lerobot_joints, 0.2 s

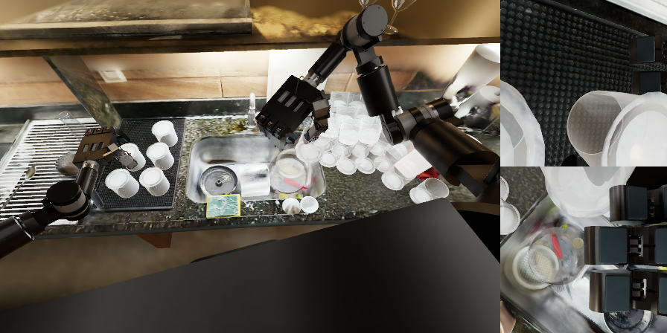R joints 156 -50 -115 -73 -65 -112 128, 407 -262 259, 7 -42 -91, -21 -89 40, 0, tips -113 -75 122, -90 -85 106, -54 -87 104, -34 -107 98. L joints -109 -36 -39 93 51 -49 72, 634 330 66, -5 -13 -99, 83 55 -11, 56, tips -107 54 139, -134 142 132, -94 144 133, -66 157 127. Torso joints 122. Base. Head -14 57. Camera 40 -17 769, 53 -13 -84, -24 -97 0
{"right_j1.pos": 156.3, "right_j2.pos": -50.2, "right_j3.pos": -114.5, "right_j4.pos": -73.1, "right_j5.pos": -65.1, "right_j6.pos": -111.8, "right_j7.pos": 128.0, "right_grip.pos": 0, "right_thumb_x.pos": -112.5, "right_thumb_y.pos": -75.1, "right_thumb_z.pos": 121.9, "right_index_x.pos": -90.0, "right_index_y.pos": -85.2, "right_index_z.pos": 106.0, "right_middle_x.pos": -54.4, "right_middle_y.pos": -87.3, "right_middle_z.pos": 104.3, "right_ring_x.pos": -33.8, "right_ring_y.pos": -106.7, "right_ring_z.pos": 98.2, "left_j1.pos": -108.9, "left_j2.pos": -35.6, "left_j3.pos": -38.6, "left_j4.pos": 92.9, "left_j5.pos": 51.2, "left_j6.pos": -48.9, "left_j7.pos": 72.4, "left_grip.pos": 49, "left_thumb_x.pos": -106.9, "left_thumb_y.pos": 54.2, "left_thumb_z.pos": 138.7, "left_index_x.pos": -133.6, "left_index_y.pos": 142.4, "left_index_z.pos": 131.5, "left_middle_x.pos": -94.0, "left_middle_y.pos": 144.2, "left_middle_z.pos": 133.4, "left_ring_x.pos": -65.6, "left_ring_y.pos": 156.8, "left_ring_z.pos": 126.7, "t1.pos": 121.7, "forward.pos": 0.0, "left.pos": 0.0, "turn_left.pos": 0.0, "pan.pos": -14.3, "tilt.pos": 57.3}

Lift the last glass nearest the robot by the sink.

{"right_j1.pos": 155.0, "right_j2.pos": -53.1, "right_j3.pos": -110.8, "right_j4.pos": -72.6, "right_j5.pos": -69.6, "right_j6.pos": -112.6, "right_j7.pos": 128.7, "right_grip.pos": 0, "right_thumb_x.pos": -112.3, "right_thumb_y.pos": -75.5, "right_thumb_z.pos": 121.4, "right_index_x.pos": -90.3, "right_index_y.pos": -85.6, "right_index_z.pos": 106.3, "right_middle_x.pos": -54.4, "right_middle_y.pos": -87.4, "right_middle_z.pos": 104.4, "right_ring_x.pos": -33.7, "right_ring_y.pos": -106.6, "right_ring_z.pos": 98.1, "left_j1.pos": -108.9, "left_j2.pos": -35.6, "left_j3.pos": -38.6, "left_j4.pos": 92.9, "left_j5.pos": 51.2, "left_j6.pos": -48.9, "left_j7.pos": 72.4, "left_grip.pos": 48, "left_thumb_x.pos": -107.0, "left_thumb_y.pos": 53.8, "left_thumb_z.pos": 138.9, "left_index_x.pos": -133.4, "left_index_y.pos": 142.2, "left_index_z.pos": 132.0, "left_middle_x.pos": -93.9, "left_middle_y.pos": 144.2, "left_middle_z.pos": 133.5, "left_ring_x.pos": -65.8, "left_ring_y.pos": 157.0, "left_ring_z.pos": 126.7, "t1.pos": 121.7, "forward.pos": 0.0, "left.pos": 0.0, "turn_left.pos": 0.0, "pan.pos": -14.2, "tilt.pos": 57.2}
